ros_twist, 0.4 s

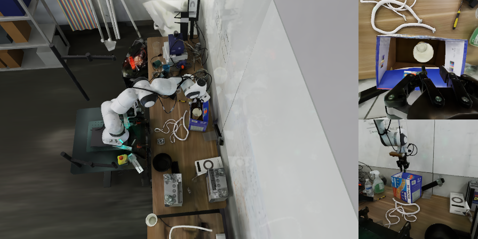R 676 239 274, 1 7 -100, 9 99 7, 39. Camera 450 -806 2053, 2 45 -89, 100 -7 -1

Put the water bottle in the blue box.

twist: {linear: {x: -0.109, y: 0.236, z: 0.018}, angular: {x: -0.02, y: -0.01, z: 0.40}}
gripper: {position: 0.056}
